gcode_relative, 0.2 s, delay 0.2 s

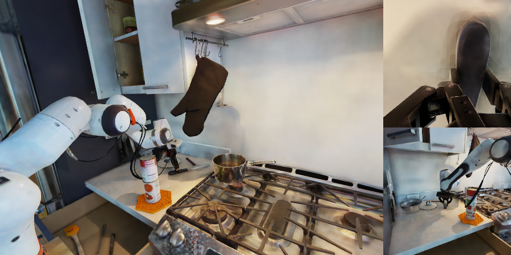R 763 192 20, 17 -12 -98, 56 83 0, 31. Camera 0 -563 563, 76 61 -25, 61 -79 -8

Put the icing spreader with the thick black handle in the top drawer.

G91 G1 X-9.5 Y-1.9 Z26.3 A0.0 B0.0 C0.0 S0.4
